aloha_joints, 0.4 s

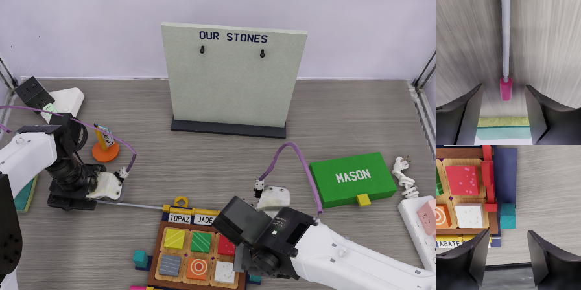R joints 50 92 65 -50 19 57, 213 -83 91, 37 -4 -93, -13 -99 0, 47. L joints 0 120 83 -53 4 97, 388 331 15, 0 -7 -100, -99 12 -1, 50. Camera -11 2 861, 54 -1 -84, -1 -100 1
[0.003, 2.095, 1.451, -0.927, 0.064, 1.695, 0.57, 0.881, 1.608, 1.126, -0.880, 0.327, 0.987, 0.55]

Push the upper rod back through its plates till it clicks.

[0.003, 2.095, 1.450, -0.927, 0.064, 1.695, 0.09, 0.882, 1.625, 1.089, -0.826, 0.327, 0.987, 0.56]
